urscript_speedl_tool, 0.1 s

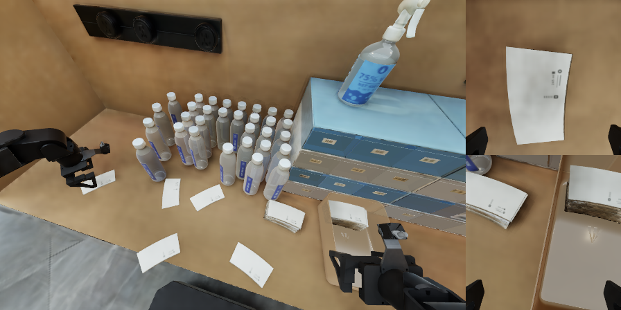R 286 425 51, 1 82 57, 100 0 -2, 94. L -494 517 307, 0 100 -2, 58 -2 -82, 94. Base. Camera 571, 2 78 62, 100 -3 0

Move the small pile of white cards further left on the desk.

speedl(in_tool([0.000, 0.000, 0.000, 0.00, 0.00, 0.00]), a=5) # right
rq_move(14) # right
speedl(in_tool([-0.004, -0.030, -0.002, 0.05, 0.06, 0.15]), a=5) # left
rq_move(13) # left
set_base([0.000, 0.000, 0.00])
